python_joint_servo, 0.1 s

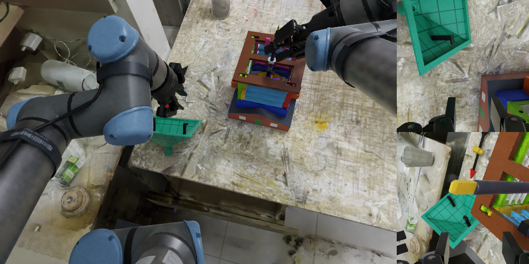R joints -73 -113 -102 -44 140 4, 563 -9 328, -11 77 -63, 25 -59 -76, 48. L joints -71 -72 -135 -53 80 -70, 404 208 299, 23 -11 -97, 97 -4 23, 33. Camera 91 7 885, 36 21 -91, 23 -96 -13
right.servo_j([-1.273, -1.968, -1.789, -0.765, 2.449, 0.067])
right.gripper.move(0.048)
left.servo_j([-1.233, -1.254, -2.353, -0.922, 1.390, -1.213])
left.gripper.move(0.033)

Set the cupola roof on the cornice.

right.servo_j([-1.274, -1.964, -1.816, -0.700, 2.475, 0.185])
left.servo_j([-1.215, -1.261, -2.366, -0.921, 1.399, -1.201])
